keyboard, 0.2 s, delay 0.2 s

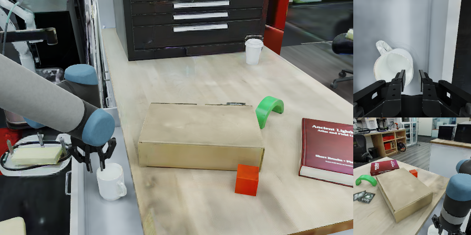R -234 616 728, 0 100 -1, -97 -1 -25, 24. Camera 574, 0 53 85, 100 0 0

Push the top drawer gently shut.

> a1 r2
